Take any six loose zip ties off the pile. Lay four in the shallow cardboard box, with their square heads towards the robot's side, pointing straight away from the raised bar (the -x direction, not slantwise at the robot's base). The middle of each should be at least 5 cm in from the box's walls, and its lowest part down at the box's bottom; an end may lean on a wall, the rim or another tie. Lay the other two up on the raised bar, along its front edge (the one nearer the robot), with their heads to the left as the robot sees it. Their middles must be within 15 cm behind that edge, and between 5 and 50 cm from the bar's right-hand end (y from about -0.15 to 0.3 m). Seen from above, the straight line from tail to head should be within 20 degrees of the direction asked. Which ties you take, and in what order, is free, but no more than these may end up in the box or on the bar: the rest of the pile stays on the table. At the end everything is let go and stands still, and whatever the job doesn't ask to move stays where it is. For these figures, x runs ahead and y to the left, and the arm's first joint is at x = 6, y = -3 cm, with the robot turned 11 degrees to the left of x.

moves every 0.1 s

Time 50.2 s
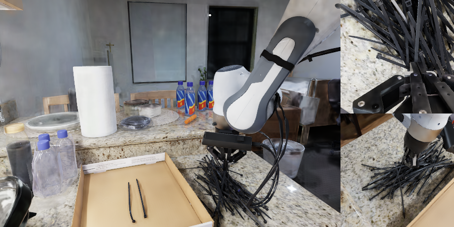C515 R547591409508598520407500536003e588452322

hold
R499499498
R499497498
R500494498
R502490502502500499497
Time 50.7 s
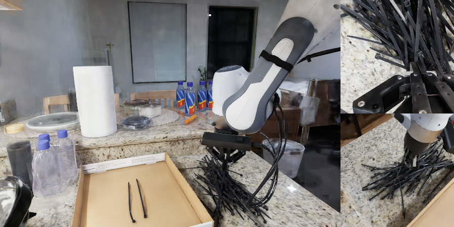C515 R546591410508598520406500535003e588452323

R504486506504500499497
R509484516506500498497
R514482525506501498497
R519482535504501499497
R522483543
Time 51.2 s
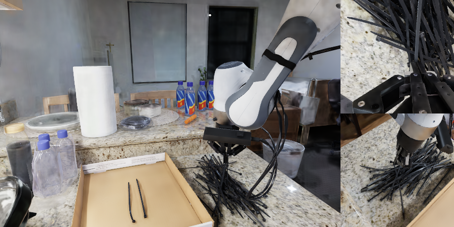C515 R549587418509596526407499536003e588452323

R520474539496500501497
R517467532491499502497
R510455519485499504497
R504444508482498505497
R499449499483497505497
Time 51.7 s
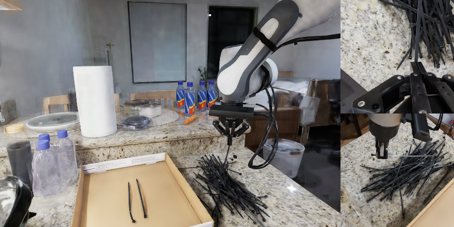C515 R555574429506599515407500538003e590452324

R497456495487497505497
R497473492491497504497
R498486490494498503497
R498494489495498502497
R499496488496498502497
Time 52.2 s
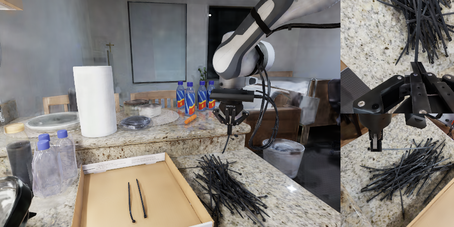C515 R555567430503600509407500537003e591451323

R499496489496498502497
R499496490496498502497
R500495492497498501497
R500495494
R500495496
